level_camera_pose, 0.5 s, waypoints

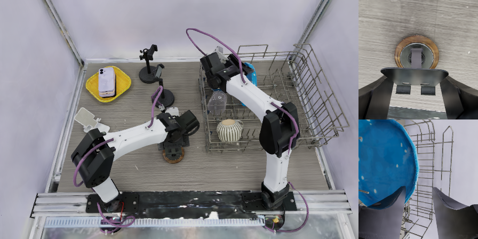R 262 729 630, 67 33 66, 42 -91 4, 40. L -40 883 387, -8 91 40, 99 2 15, 68. Camera 968, -1 87 50, 100 1 0
R565682408567533566542409504040 L490721347492591540599502515068

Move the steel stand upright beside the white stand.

L486710347490592538599505514027
